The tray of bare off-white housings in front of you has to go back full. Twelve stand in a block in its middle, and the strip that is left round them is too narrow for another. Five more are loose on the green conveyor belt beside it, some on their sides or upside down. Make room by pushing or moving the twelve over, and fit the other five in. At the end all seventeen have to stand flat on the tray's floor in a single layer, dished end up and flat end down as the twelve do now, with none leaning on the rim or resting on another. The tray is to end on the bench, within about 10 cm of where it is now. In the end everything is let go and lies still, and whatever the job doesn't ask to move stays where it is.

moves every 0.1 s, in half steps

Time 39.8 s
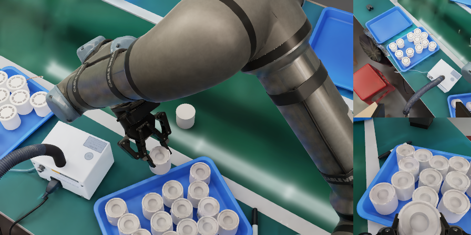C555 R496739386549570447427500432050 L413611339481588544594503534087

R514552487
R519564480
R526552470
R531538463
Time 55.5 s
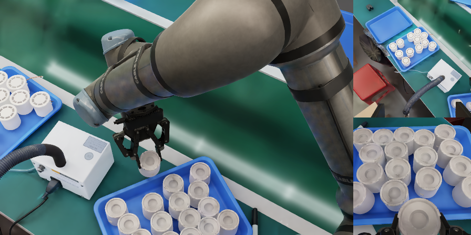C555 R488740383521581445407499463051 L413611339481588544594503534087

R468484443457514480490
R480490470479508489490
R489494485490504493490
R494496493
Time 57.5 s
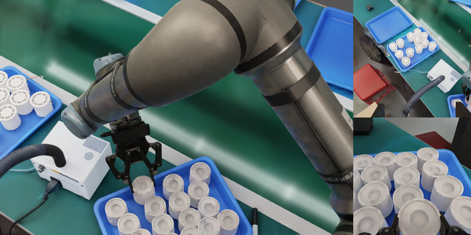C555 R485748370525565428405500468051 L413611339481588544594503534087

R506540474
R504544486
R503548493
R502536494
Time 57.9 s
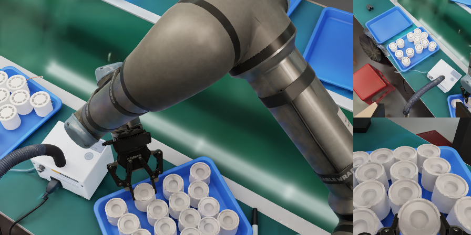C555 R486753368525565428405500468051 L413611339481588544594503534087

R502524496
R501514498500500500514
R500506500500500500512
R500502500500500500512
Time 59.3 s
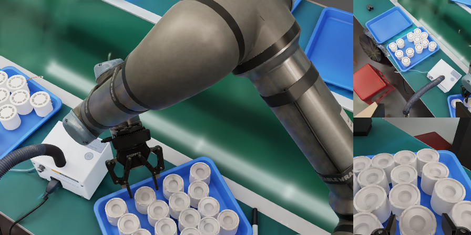C555 R485747368525565428405501468062 L413611339481588544594503534087

R464352580500500500525
R447364616499500502525
R437378640499500502525
R440402631499500502515
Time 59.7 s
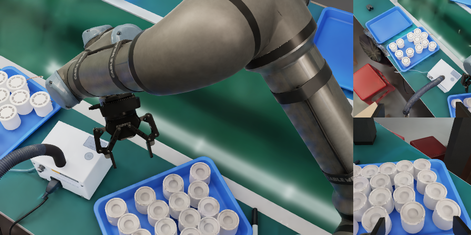C555 R479730380525565428405500468087 L413611339481588544594503534087

R450424614
R467450579
R482470549
R493484527
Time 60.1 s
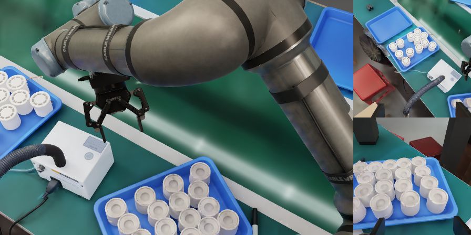C555 R474723391525565428405500468087 L413611339481588544594503534087

R498492514
R501496507
R500498504
hold
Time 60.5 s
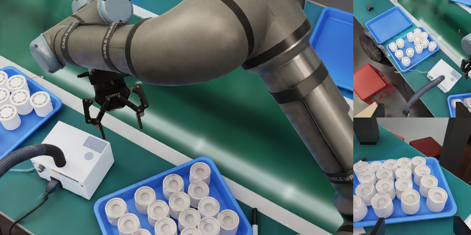C555 R474723392525564428405500468087 L413611339481588544594503534087

hold
hold
hold
hold
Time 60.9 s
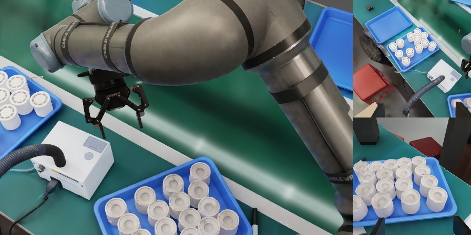C555 R474723392525564428405500468087 L413611339481588544594503534087

hold
hold
hold
hold
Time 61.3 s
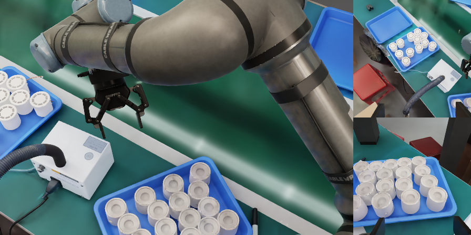C555 R474723392524564428405500468087 L413611339481588544594503534087

hold
hold
hold
hold
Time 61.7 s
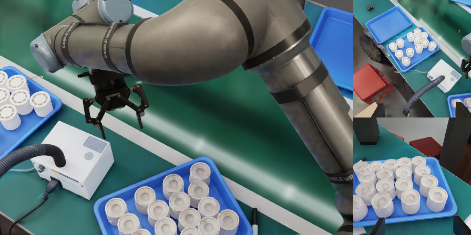C555 R474723392525564428405500468087 L413611339481588544594503534087

done
